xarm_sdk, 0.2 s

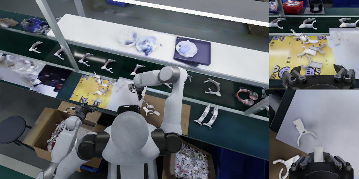R 465 -87 68, 0 0 -100, 99 13 0, 26. L 413 315 119, 78 -25 -58, -29 -96 2, 90. Camera -168 -9 1271, 52 -3 -85, -5 -100 0
right.set_servo_cartesian([464.9, -87.0, 68.4, -180.0, 0.0, 97.2])
right.set_gripper_position(248)
left.set_servo_cartesian([412.9, 314.7, 119.2, 177.9, -54.5, -14.9])
left.set_gripper_position(850)

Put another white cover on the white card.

right.set_servo_cartesian([478.5, -65.4, 63.6, -180.0, -0.3, 98.2])
right.set_gripper_position(143)
